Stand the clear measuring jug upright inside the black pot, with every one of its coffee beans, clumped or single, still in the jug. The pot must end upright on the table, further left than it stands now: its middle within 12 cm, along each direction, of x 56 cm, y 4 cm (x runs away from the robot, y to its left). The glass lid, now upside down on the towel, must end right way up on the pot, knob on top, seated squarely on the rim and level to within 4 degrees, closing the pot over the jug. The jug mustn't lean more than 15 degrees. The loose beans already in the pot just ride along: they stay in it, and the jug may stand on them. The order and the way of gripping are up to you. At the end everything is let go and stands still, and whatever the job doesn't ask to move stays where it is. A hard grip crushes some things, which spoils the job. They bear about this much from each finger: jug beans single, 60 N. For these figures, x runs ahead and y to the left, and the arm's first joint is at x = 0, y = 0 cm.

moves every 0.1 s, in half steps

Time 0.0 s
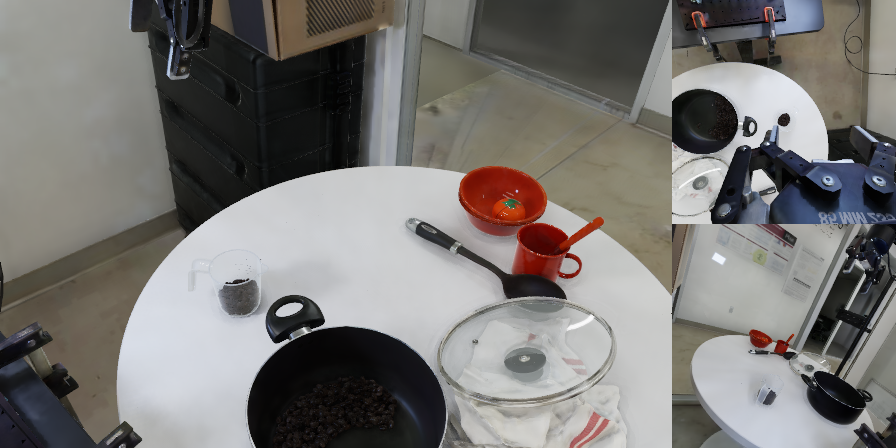C539 R451566398471596506443478579088e390470310

R499508502500492500500
R498516506502486499500
R497536512505468497500
R495554517506454495500
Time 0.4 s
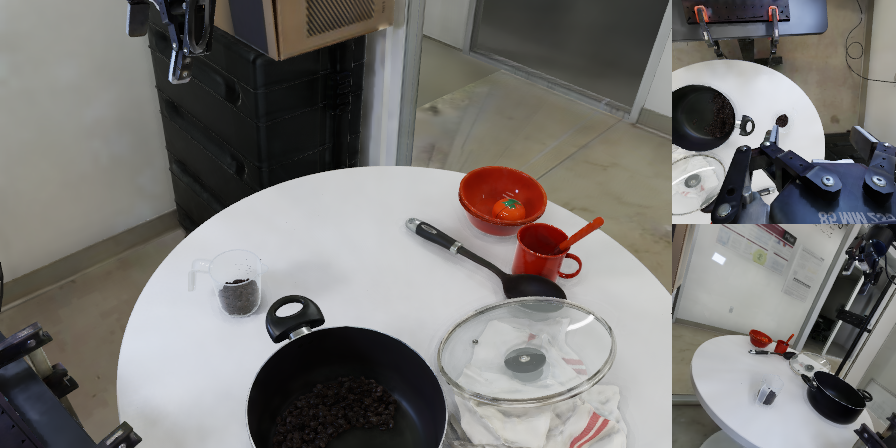C539 R451569398471595505436476573088e391470312

R495578526509434492495
R497596530511420491495
R496608534512410489493
R498614535514406489500
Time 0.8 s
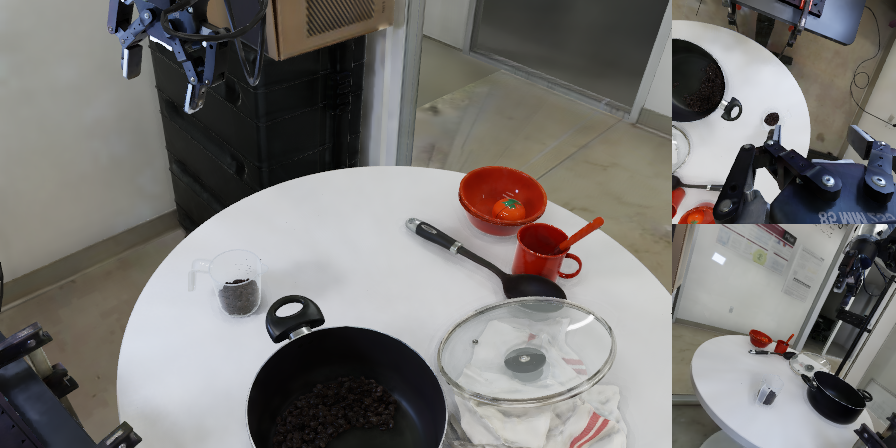C539 R449582402473596499413475542081e396470318

R497614537514404489500
R497612537514402489500
R497610537514402487500
R497608537514402487500
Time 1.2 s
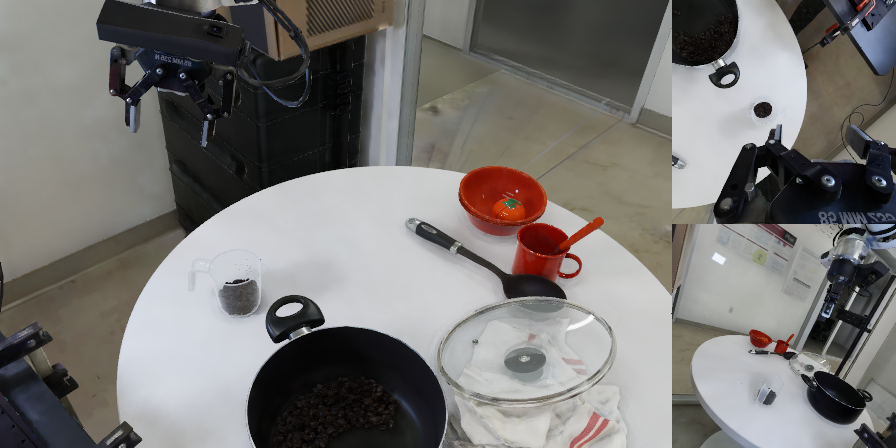C539 R447598407478597494403478494080e401472328

R497608537515402490493
R497608537515400490493
R497608537515400490492
R497608537514400489500
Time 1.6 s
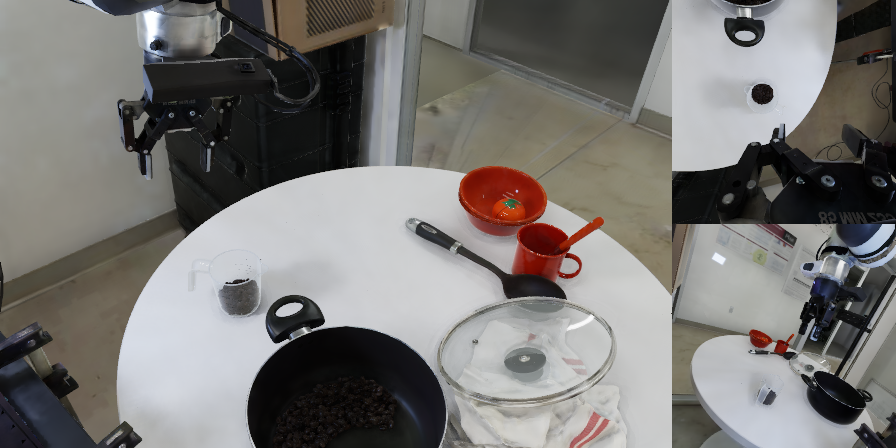C539 R446614412486599492417484447072e406476338

R495608538514402489495
R494608540515402490500
R494608540515402490500
R495608538515402490500
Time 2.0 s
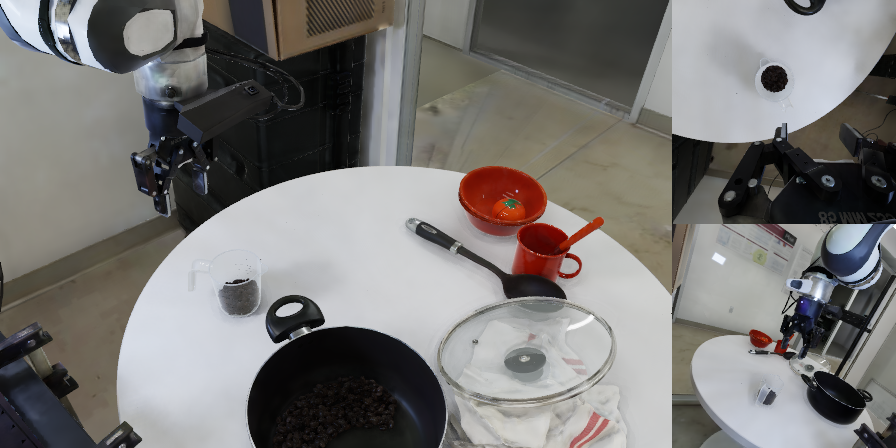C539 R445630417494600494452492413068e411481348

R496596536515412492500
R497586532512422493500
R500564527510442495496
R505544526509456497500
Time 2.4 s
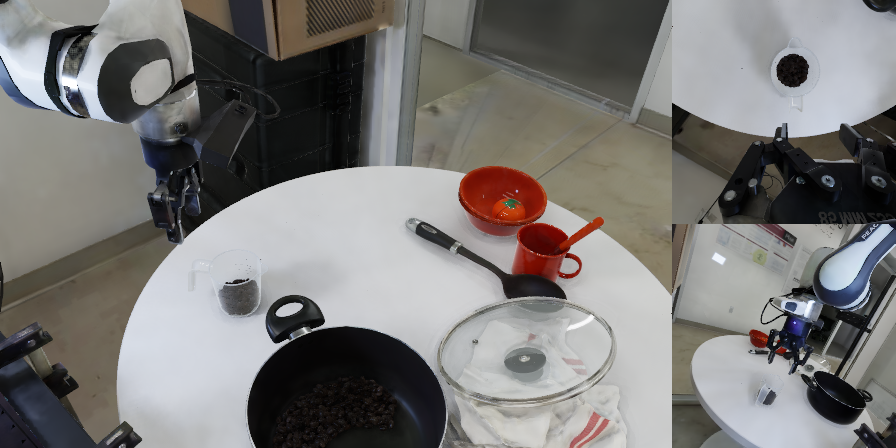C539 R443643419499600497486497401066e416487356

R508522523507472498500
R510508522507484498500
R511500518504492499500
R510498515504494499500
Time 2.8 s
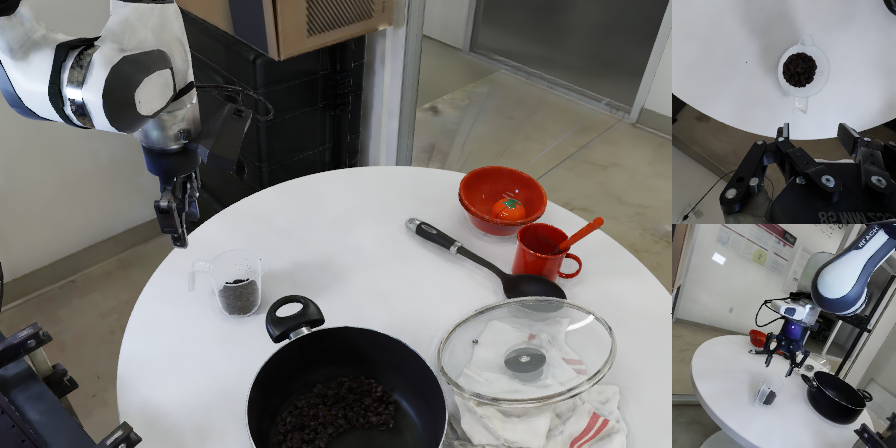C539 R443645421499600498494498400064e417489358

R508498515504496499500
R509498513
R507500511
R504502507
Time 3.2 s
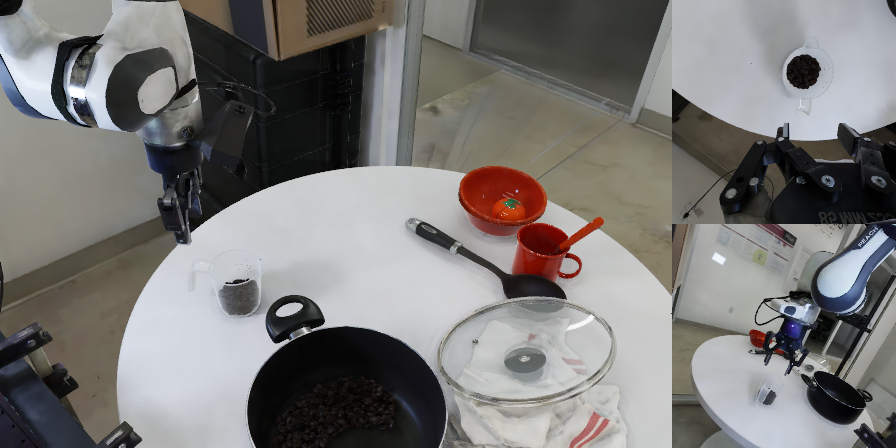C539 R444645422500600499495499400064e417489357

R503502505
hold
hold
hold
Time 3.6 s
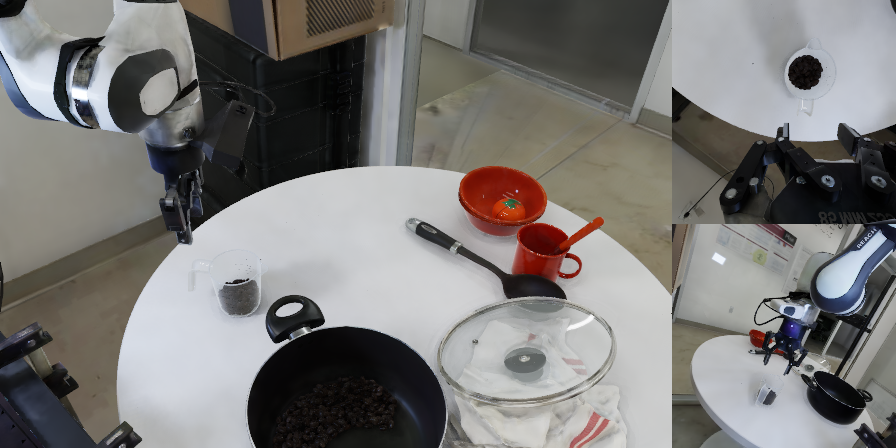C539 R444645422500600500496500400064e418490358

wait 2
R501510498
R501522498500502500500
R501550496500506500500
R504574495500510500500
R508592494498512499500
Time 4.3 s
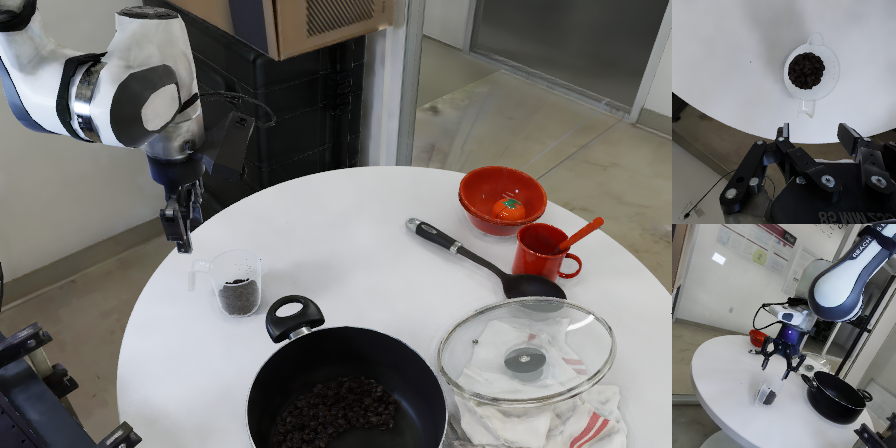C539 R443651422499600500495500400064e420493361

R510600495499514498500
R509592498499512498500
R508580502499510498500
R507558506499506498500
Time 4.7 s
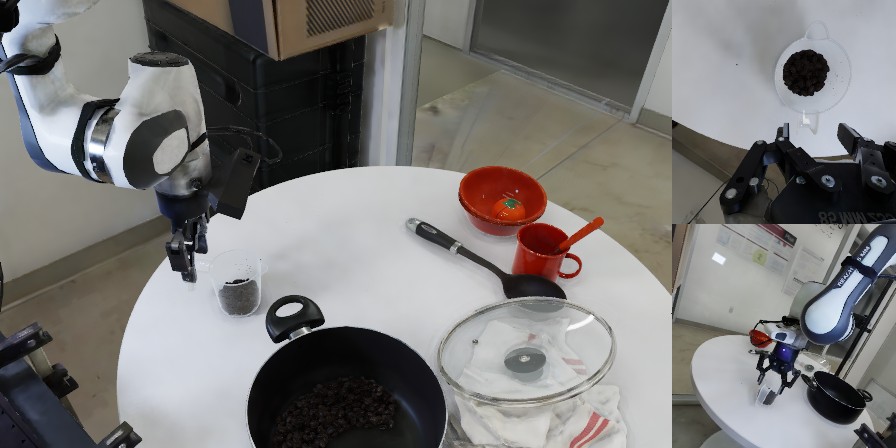C539 R443664421498600501491500400064e424502367

R507538506499506496500
R507520506497504495500
R507508504497504495500
R506502502497504495500
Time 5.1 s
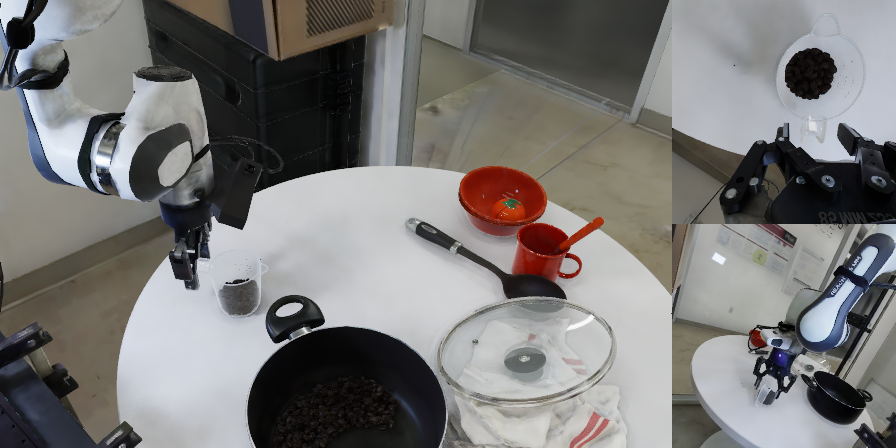C539 R444668422498600501491501400064e425505370

R506498500497504495500
R507498498497504495500
R506500495497504495500
R503498497
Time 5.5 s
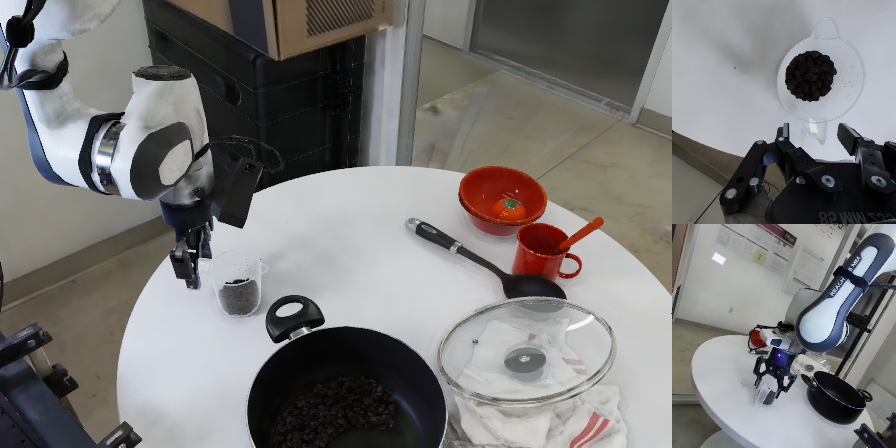C539 R444668422499600500490500401064e424506370

hold
hold
hold
hold
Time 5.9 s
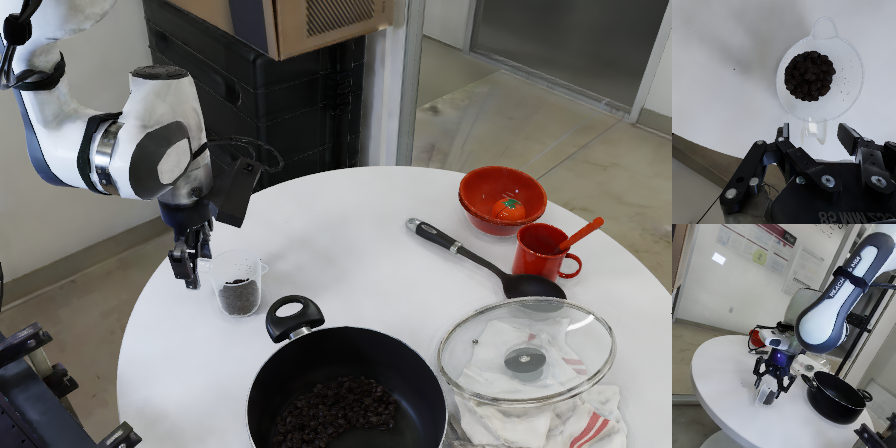C539 R444668422500600500489500401064e423506371

hold
hold
hold
hold
R500498500500500500460
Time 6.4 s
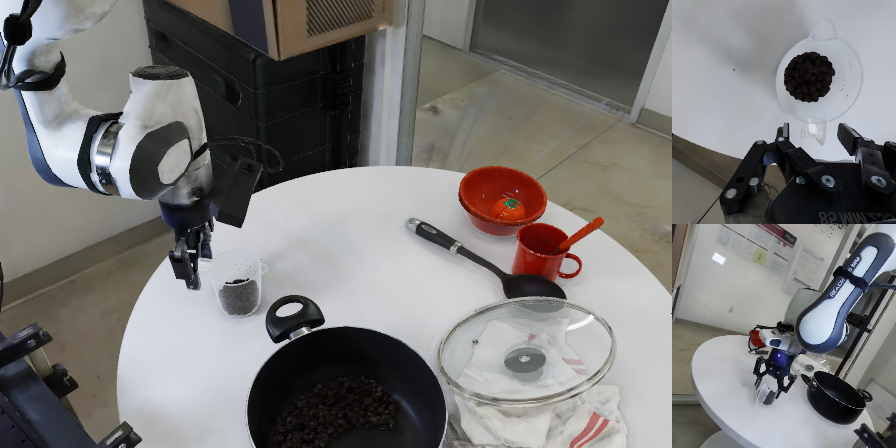C539 R444668422500600500489500401063e423506371

R500498500500500500460
R500498500500500500460
R500498500500500500460
R500498500499500502460
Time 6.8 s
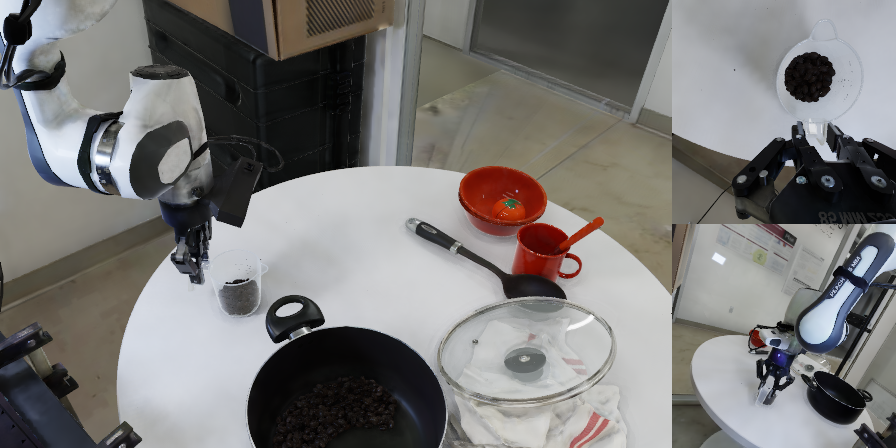C539 R445668422501600500489500401028e423505371

R499498498499500502469
R499490498499500502475
R499480498499500502475
R499448498499500502475
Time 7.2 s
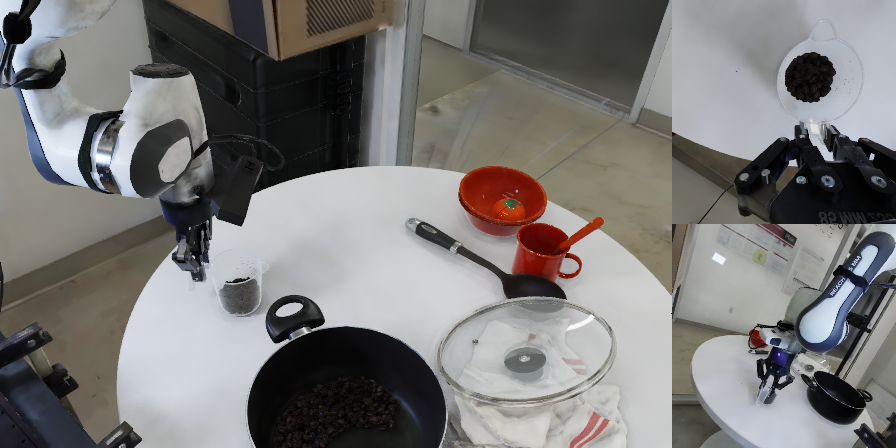C539 R445667422501600500489500401025e423504370

R497420495
R492382491
R489354486
R497346468498502501490
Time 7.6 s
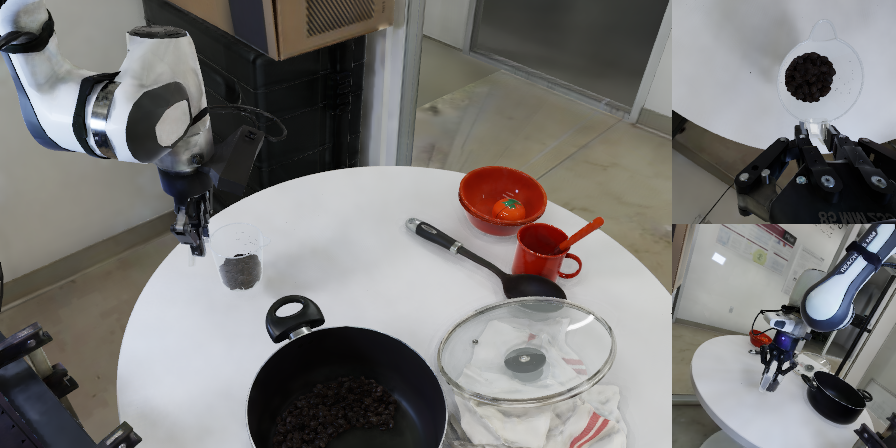C539 R446653424501600501488501401025e421496363

R506350450498504501490
R525376416497510503490
R541402389499514504490
R555432370498518506490
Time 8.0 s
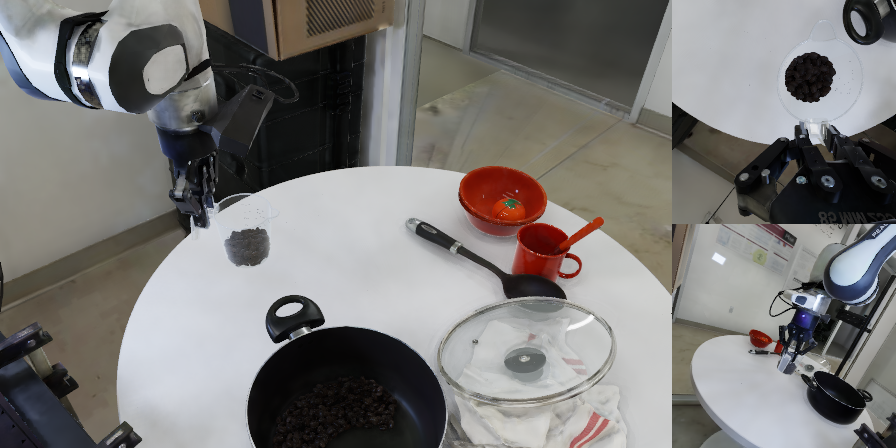C539 R453635415502600500482501402025e416483349

R562454360500518506490
R564474360500520506490
R565484365501520504490
R566492369501520504490
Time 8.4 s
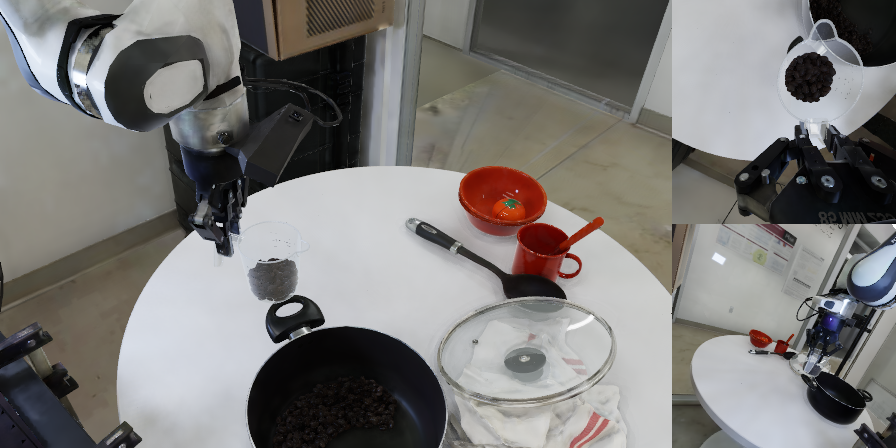C539 R465631395501600499471499404025e416479338

R566496376501520502490
R569498379504520501490
R570498381504518501490
R574500382504518501490
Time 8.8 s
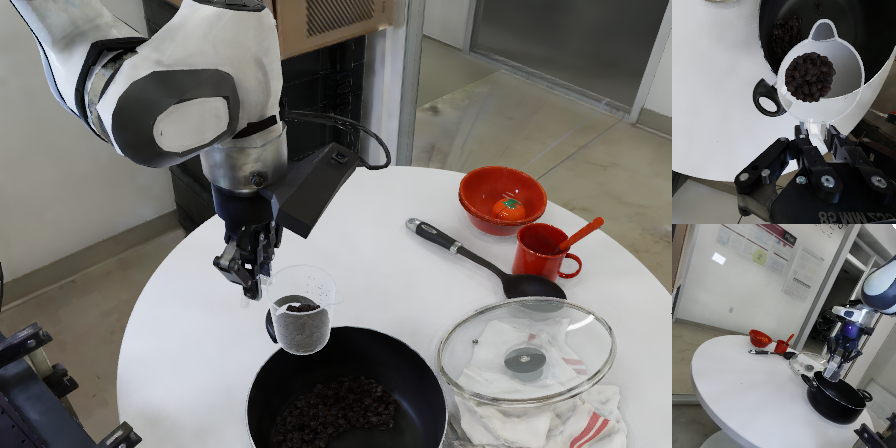C539 R477631376500600498460498408025e418478333

R576500385504520499490
R572500392504518499490
R567502399506518500490
R553502426506512500490
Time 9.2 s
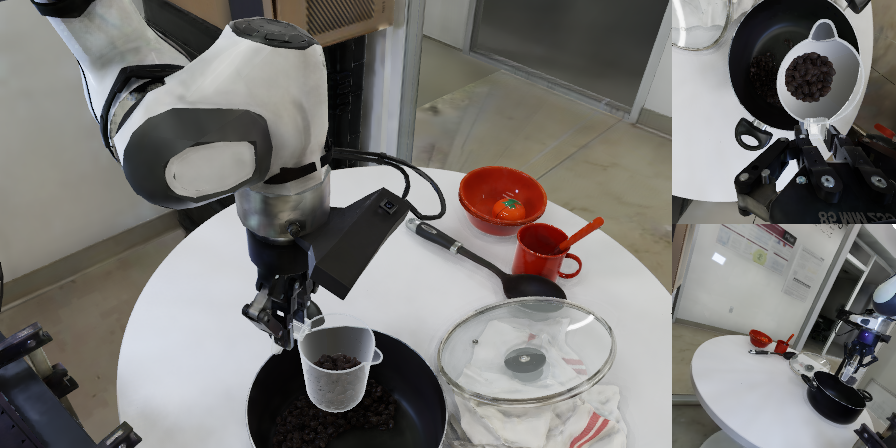C539 R487631358499600498450498413025e421478328

R544502448504508499490
R530502477504504499490
R520504497
R511506505
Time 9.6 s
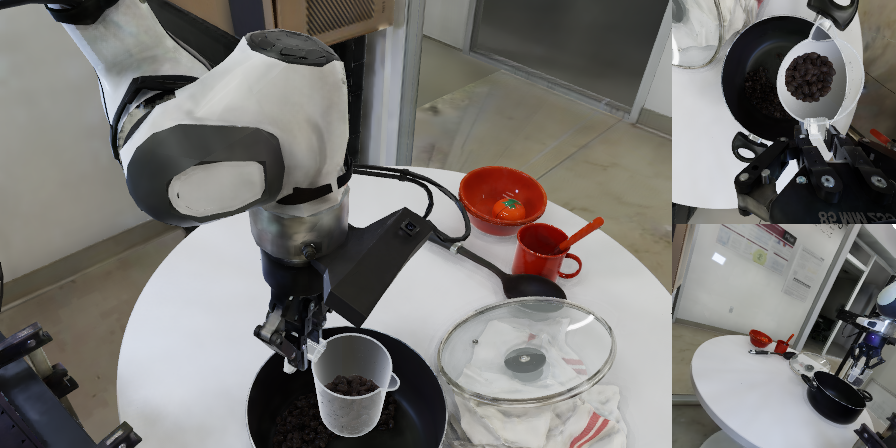C539 R491631352500600498447498415025e422478326

R510506507
R508506507
R508506507
R508506507
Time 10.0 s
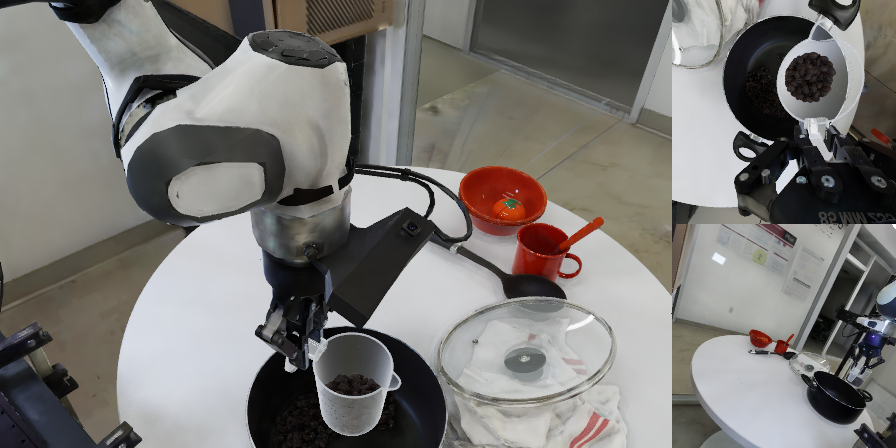C539 R491631352500600499447499415025e422478326

R507506504
R505506504
R503504503
hold
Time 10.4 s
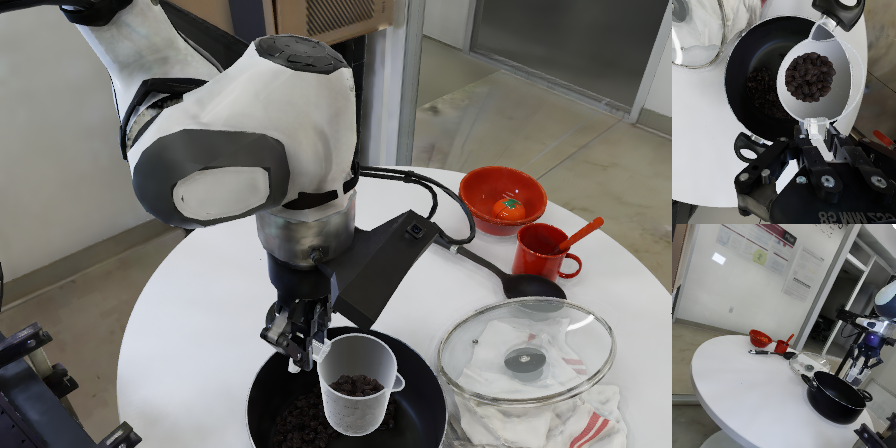C539 R492632353499600500448499415025e423478327

hold
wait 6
R498510499
R498522499
R497556497
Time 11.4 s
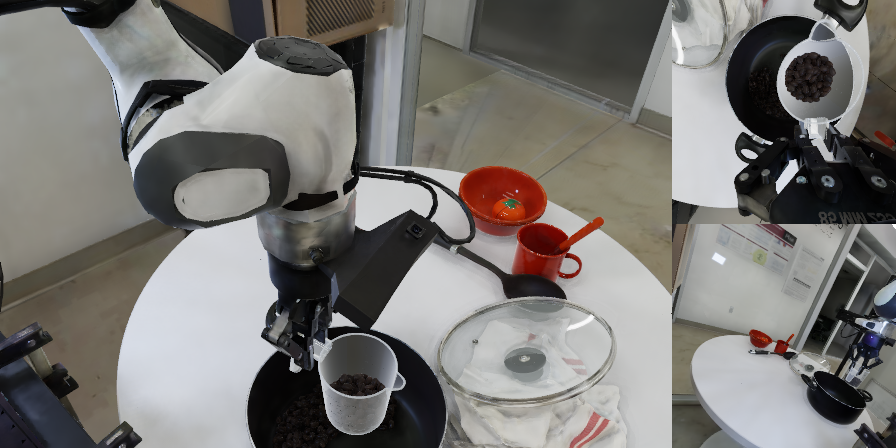C539 R492633353500600500448500415025e425479328

R497586495
R496616493
R496632493
R502634494
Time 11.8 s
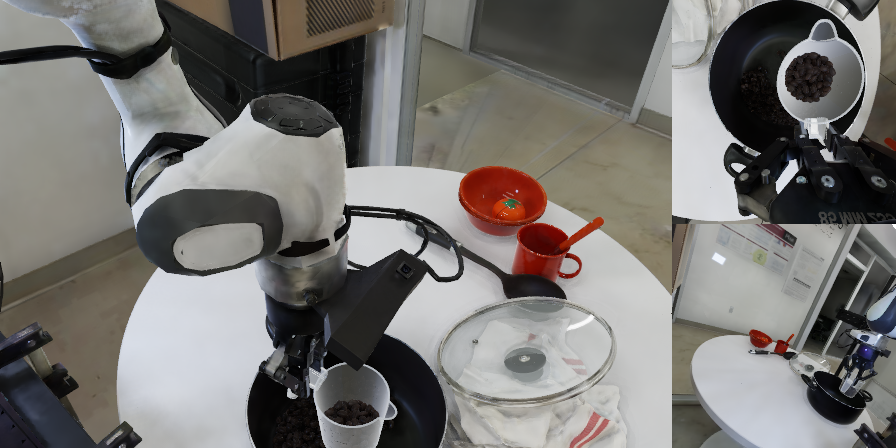C539 R491646353500600500447500415025e434486332

R505632497
R508612500
R510594501
R510568503
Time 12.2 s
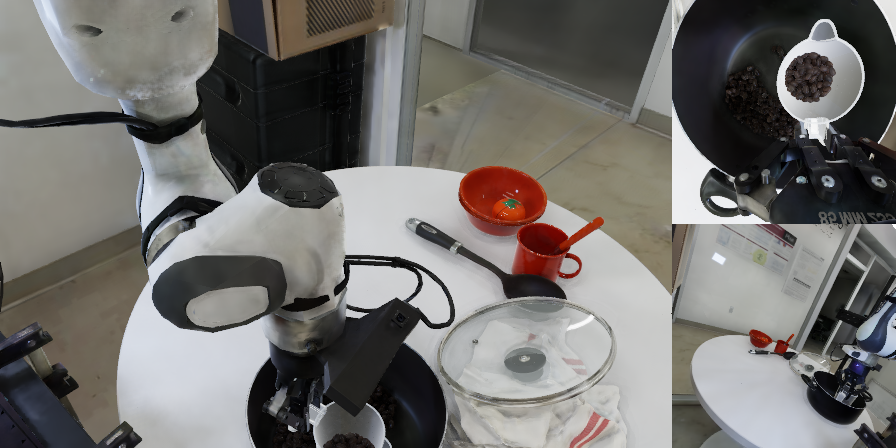C539 R491662352500600500447500415025e446497336

R508548502
R508530502
R506518502
R504512499
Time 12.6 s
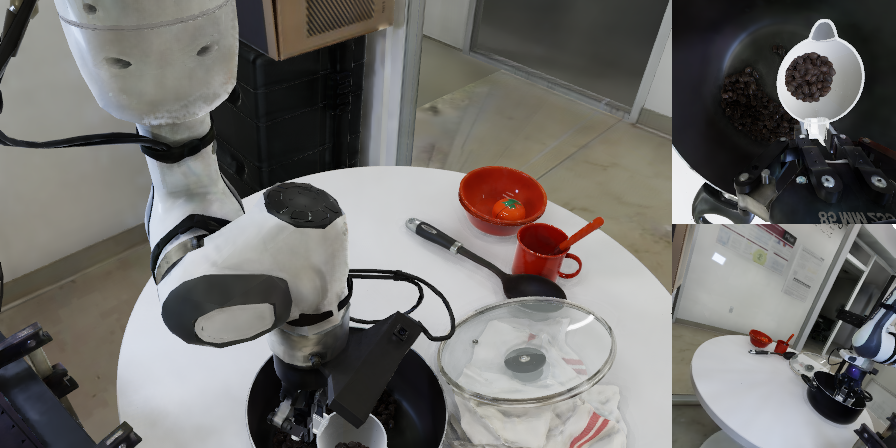C539 R491666352500600500447500415025e449501337

R502508499
R501506498
R499506498
R498506499500498500525
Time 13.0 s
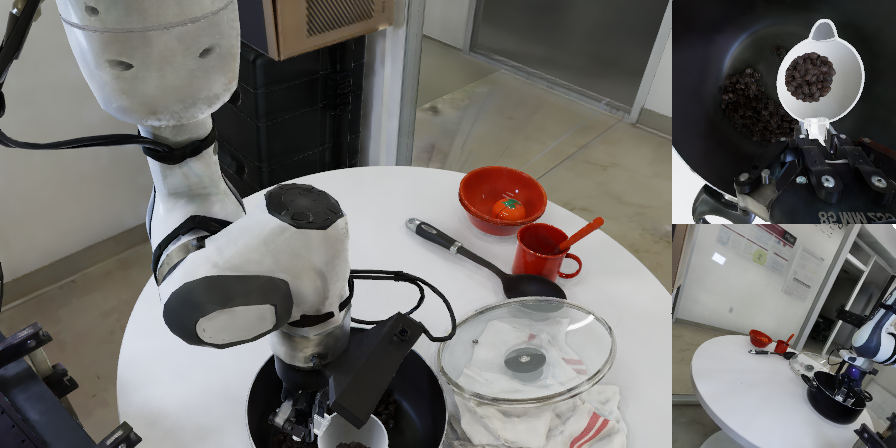C539 R492666352500600500447500415025e449501337

R499506498500498500525
R500504500500498500525
R500502500500500500518
R500490500500500500509
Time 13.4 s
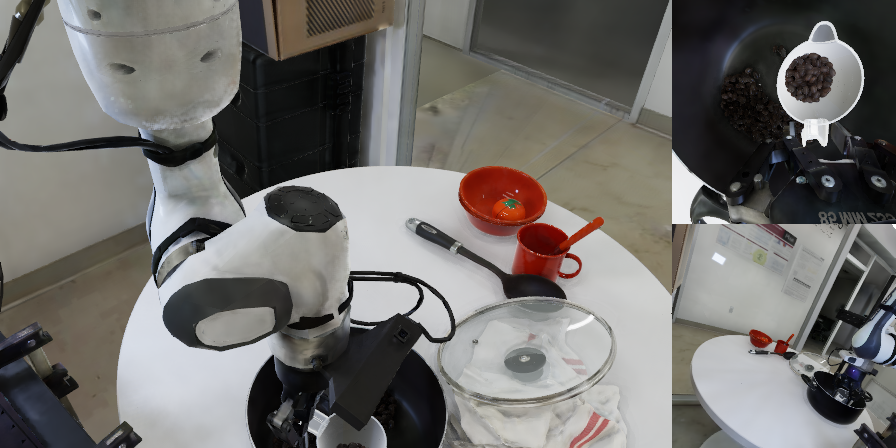C539 R492667352500600500448500415050e450501337

R500478500
R498448499
R496418499500502500500
R484392499499516502500
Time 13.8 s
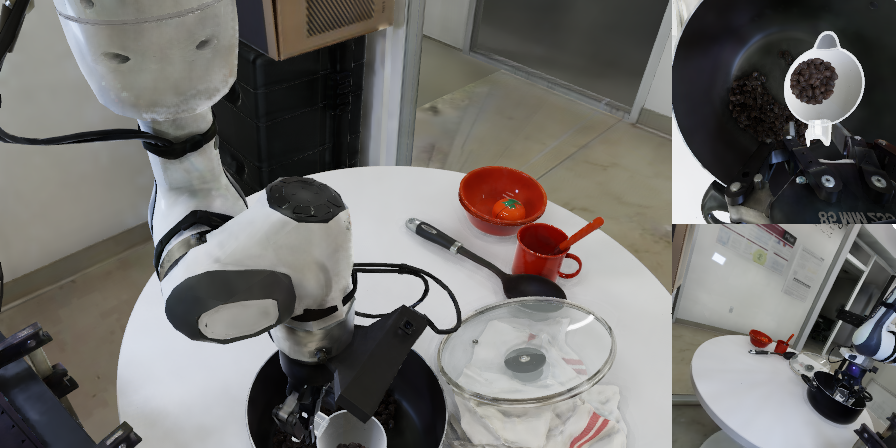C539 R494663353502600501447502415050e447499336

R465376498499528504500
R442382498498552506500
R427394501498572506500
R413422504496586505500
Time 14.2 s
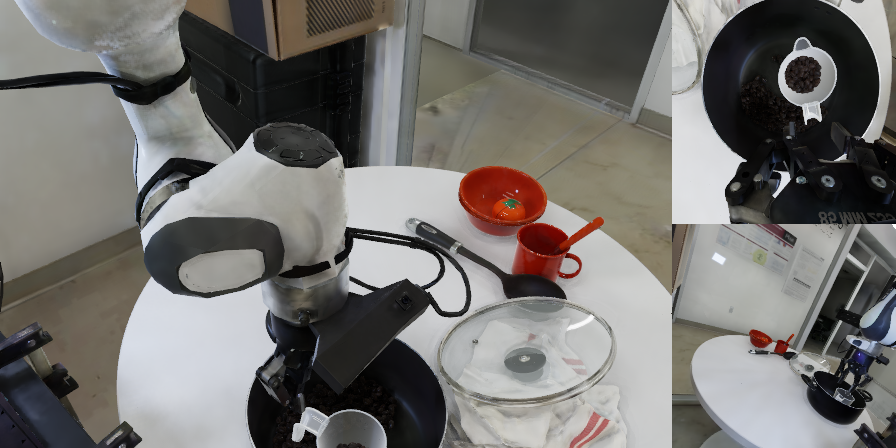C539 R491650354502600501429502430050e437489334

R408442506496592505500
R408462508498596506494
R410474507498598506494
R420480503499592504493
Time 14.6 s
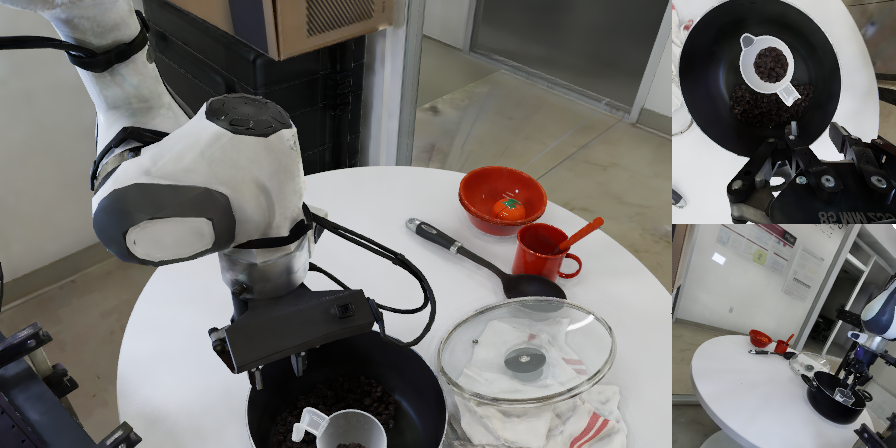C539 R481646357501600500405501469044e429484337

R429482502499588502500
R443482502500570500500
R456482500500554500500
R470482497500534500500
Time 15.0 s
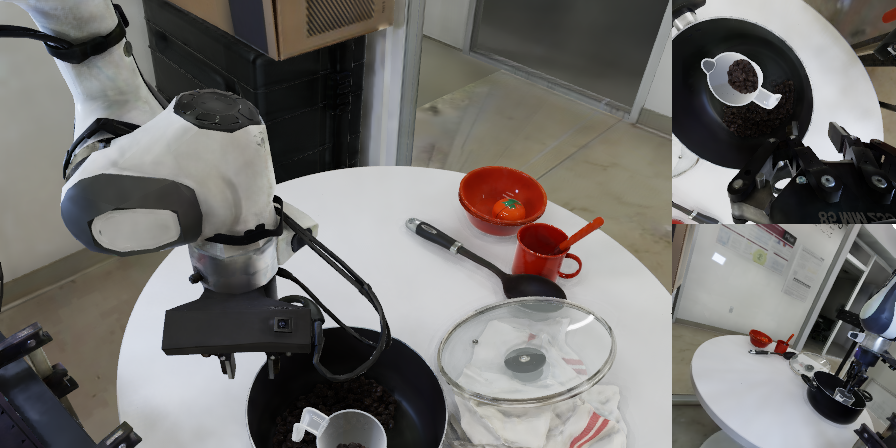C539 R474646358499600500400499500043e425483339

R479482494501522498500
R485482494501514498500
R485484494501510498500
R487484496500508500500
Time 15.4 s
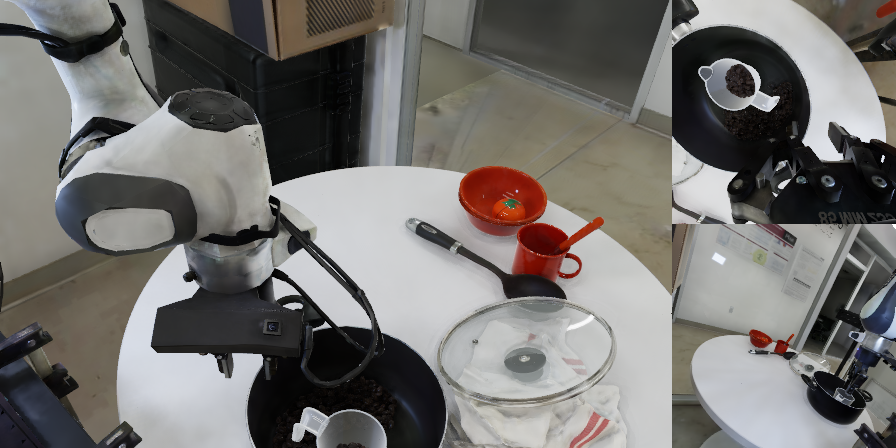C539 R473645358500600500400500505043e424482339

R487484496500508500500
R486486498
R487488500
R492494500
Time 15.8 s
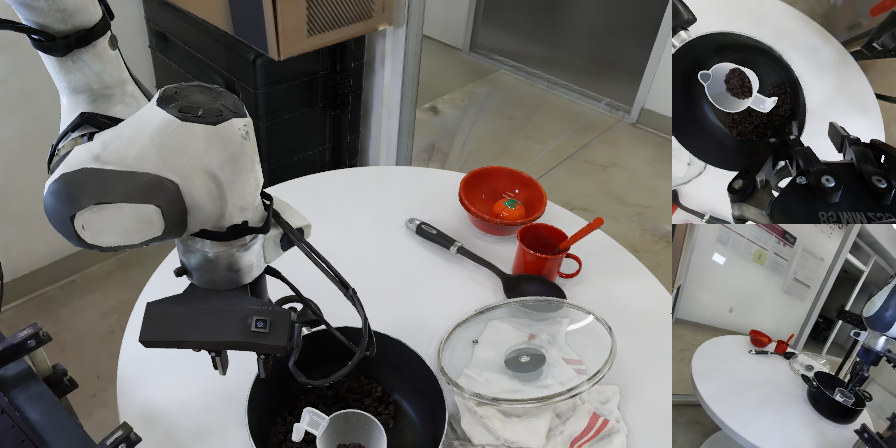C539 R472644357500600500400500508043e422481338

R496498499
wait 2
R502504501
R502504501
R502504501
R502504501
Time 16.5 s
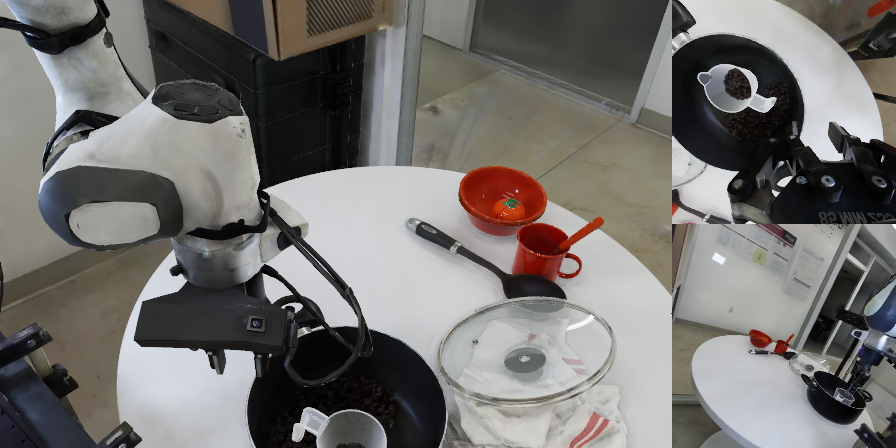C539 R471643357500600500400500508043e422481338

R502504501
R504504501
R504502501
R506502502
R506512502
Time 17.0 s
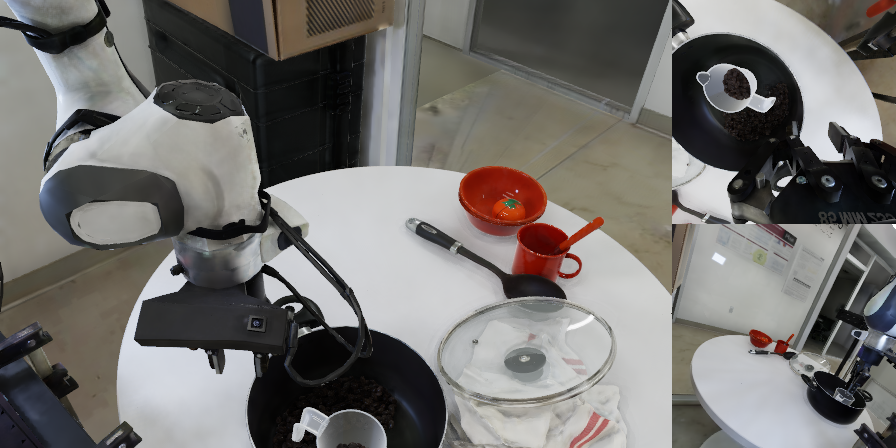C539 R471643357500600500400500508043e422481338

R504522501
R501546502
R503568505
R507584504
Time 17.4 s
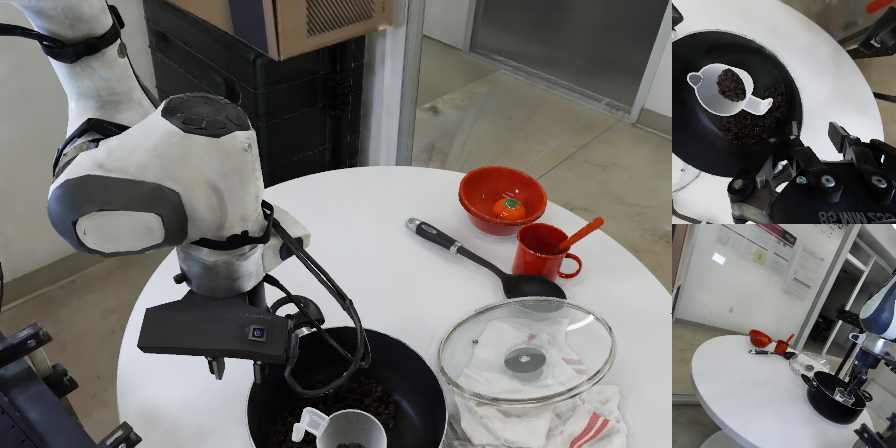C539 R471648358498600500400498509043e426484340

R510592503
R510588503499496496500
R509582505500496494500
R511562505502496494500
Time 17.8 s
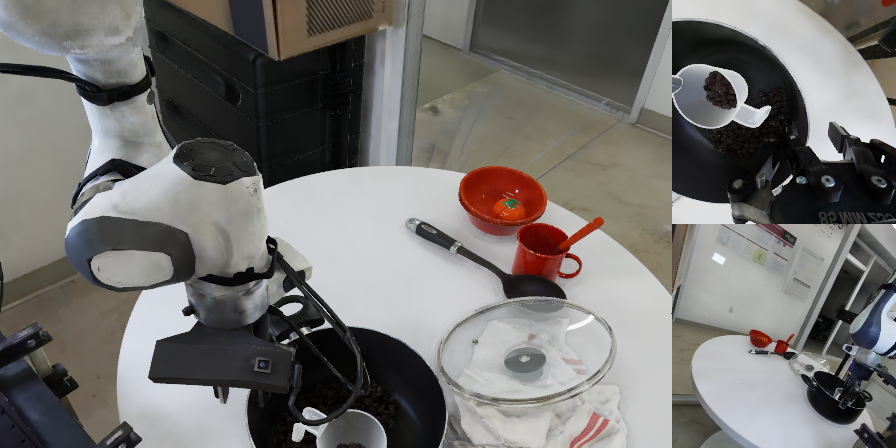C539 R471659357498600499400498509043e436492343

R508546507502498494500
R508526507502498494500
R508514507502498494500
R508504507504496495500
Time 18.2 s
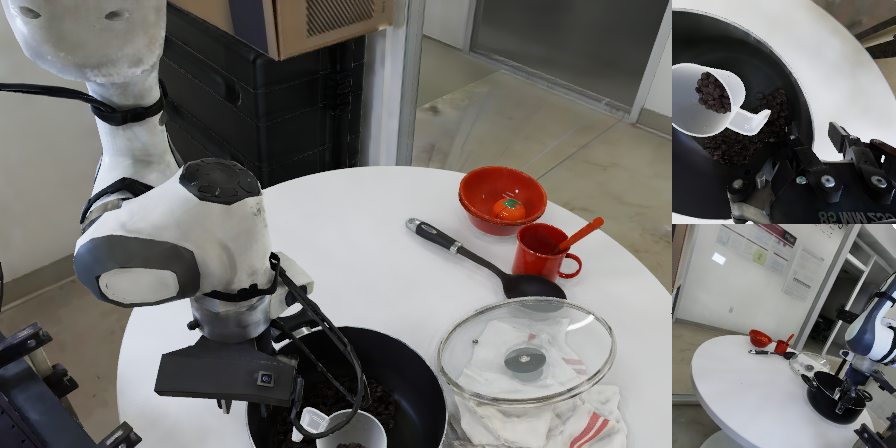C539 R471664357498600499400498509043e441496345

R507502506504496495500
R507500504502496494500
R505500504502496494500
hold
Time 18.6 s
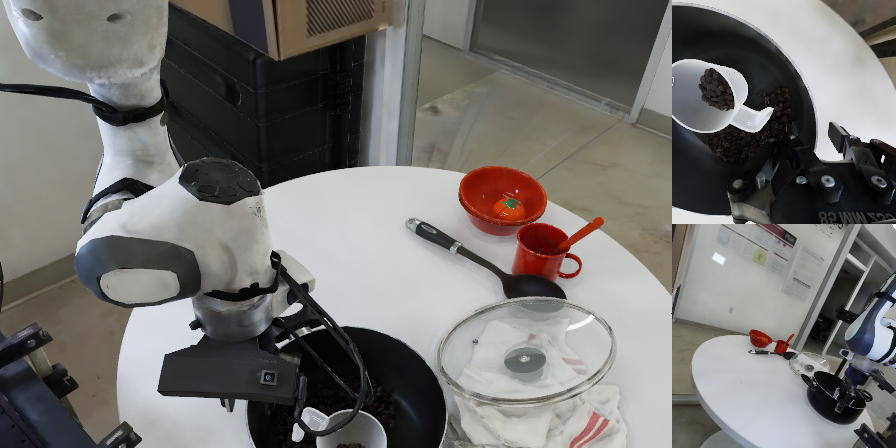C539 R472663358499600500400499508043e441496344

hold
hold
R497500495
R497500495
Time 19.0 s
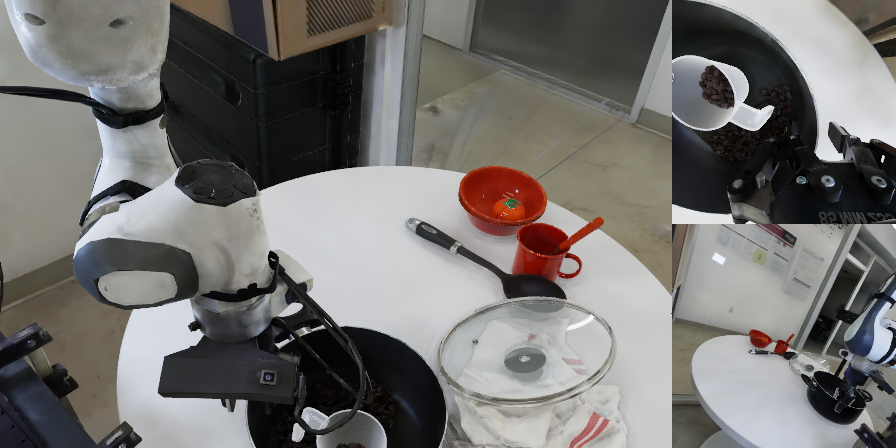C539 R472664358500600500400500507043e442497344

R497498497
R496498499
hold
hold
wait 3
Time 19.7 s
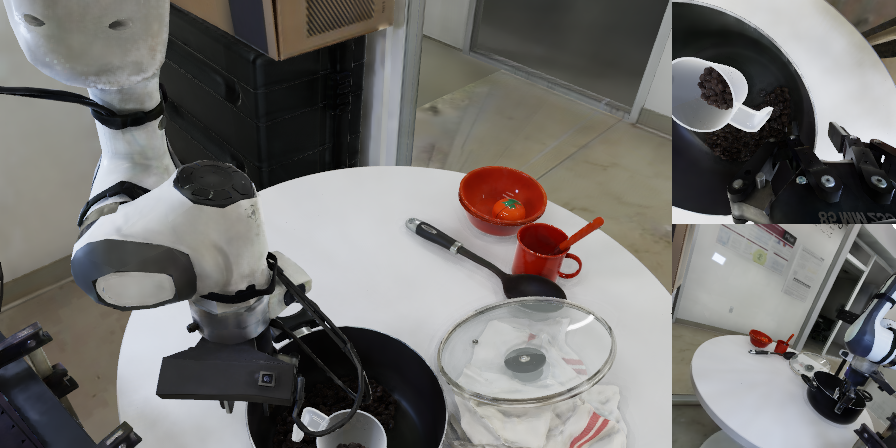C539 R472664358500600500400500507043e442497344

R500496500500502500460
R500496500500502500460
R500496500500502500460
R500496500500500500469
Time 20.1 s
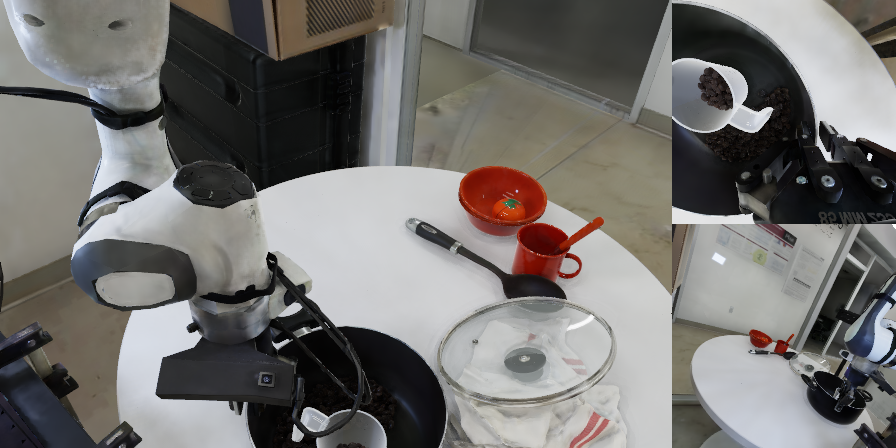C539 R472664358500600500400500508015e442497344

R502496501500500500479
R499496502500500500489
R498492501
R498484501
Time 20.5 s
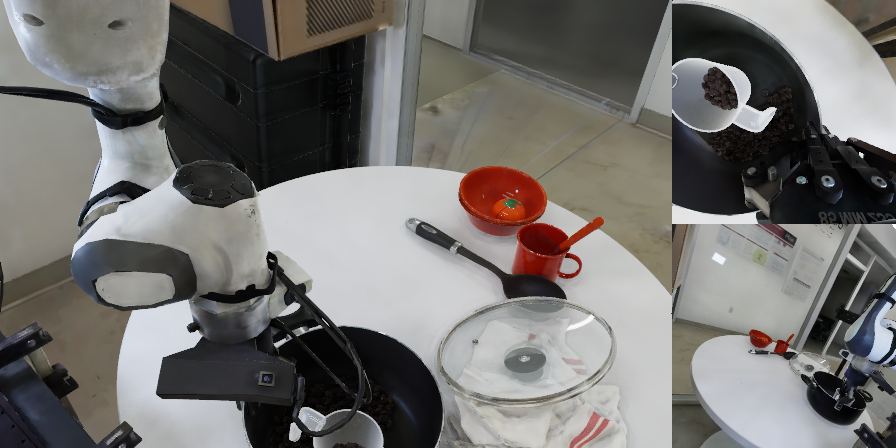C539 R472664358500600500400500508004e441497344

R497470510
R494458519500504500496
R491446545499508502496
R488440567499512502496
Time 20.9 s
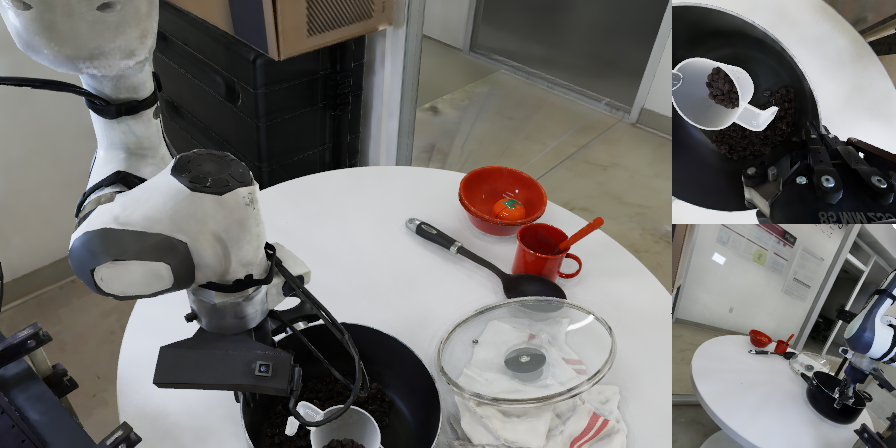C539 R471661360500600499400500509004e438495346

R483444601500518500496
R485450627502520499496
R490460647503524497496
R497468658503526497496
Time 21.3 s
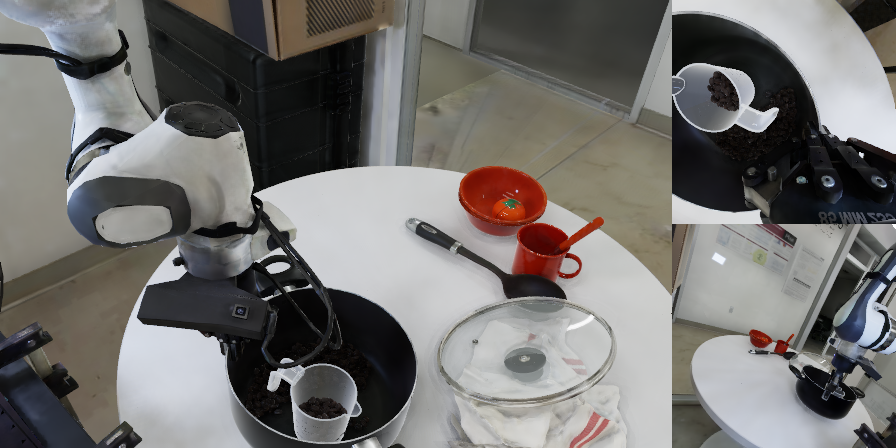C539 R465657377498600499402498518004e427492354

R503474661501530496496
R506480662501530496496
R510488664501530496496
R511496662501530496496
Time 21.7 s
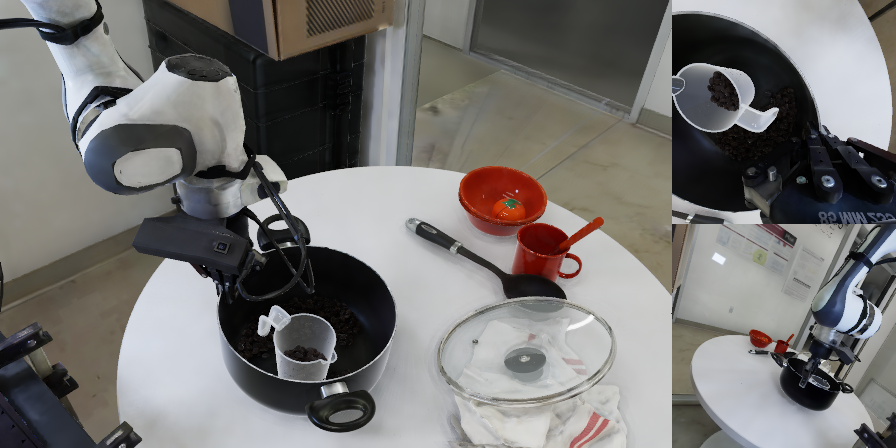C539 R460654399498600500405498531004e417493362

R514502656499530496496
R515506653499528496496
R519510639499526496496
R520512629497522495496
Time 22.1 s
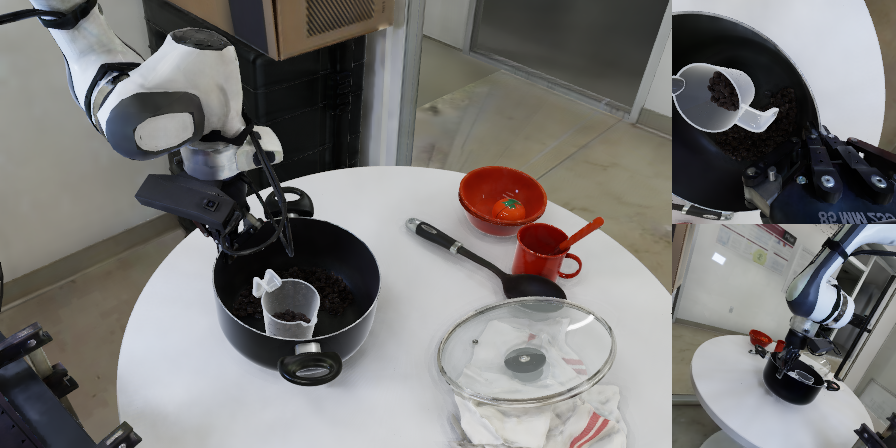C539 R458655420498600501410498544004e412499370

R523518607497518495496
R526522589497516495496
R527528564497510495496
R528532546497508495496
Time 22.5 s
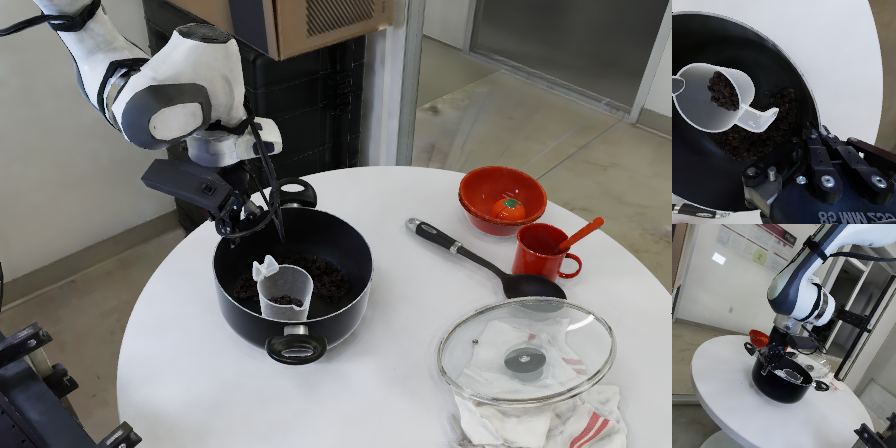C539 R457659431499600501413498550004e410505376

R529530529497506497496
R527528522
R523524515
R522524511
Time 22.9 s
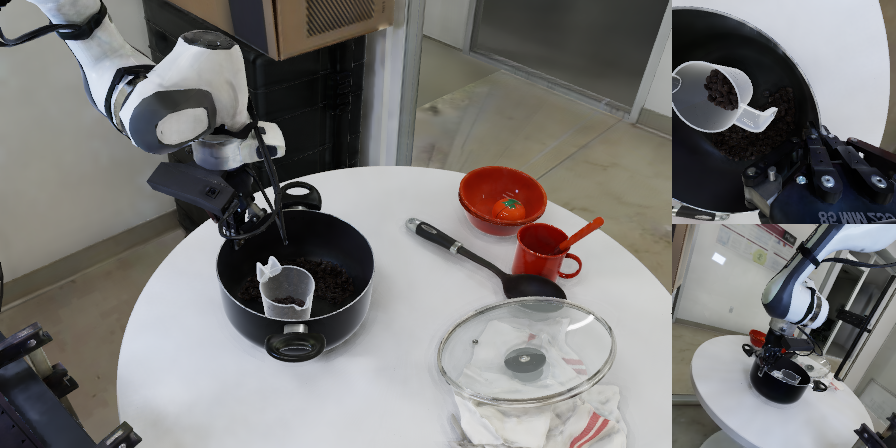C539 R458661433499600501414499551004e410508378

R519520508
R519518508
R519514508
R519512508
